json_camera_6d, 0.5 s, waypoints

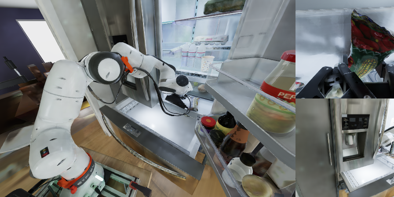R 251 -15 887, 17 23 96, -85 -45 27, 49. Camera 535, -10 -82 -56
{"arm": {"position": [0.251, -0.015, 0.887], "rotation": [-0.496, 0.860, -0.121, -0.851, -0.453, 0.267], "gripper": 0.049}}

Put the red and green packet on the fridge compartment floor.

{"arm": {"position": [0.252, -0.017, 0.886], "rotation": [-0.500, 0.858, -0.120, -0.849, -0.457, 0.266], "gripper": 0.089}}
